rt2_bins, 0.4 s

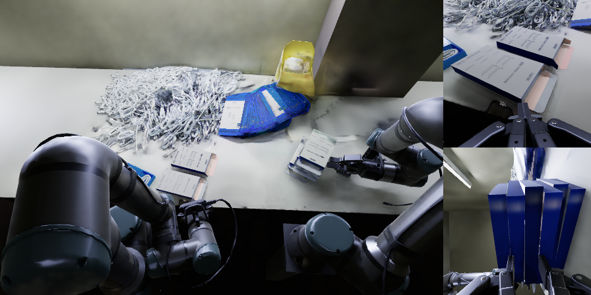R 312 -412 78, 20 98 -5, -3 -5 -100, 35. L 135 121 35, 74 27 -61, 34 -94 0, 1. Camera -189 -13 939, 54 4 -84, 5 -100 -1

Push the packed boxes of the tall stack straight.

0 135 139 130 130 126 128 153 128 128 121 127 128 128 209
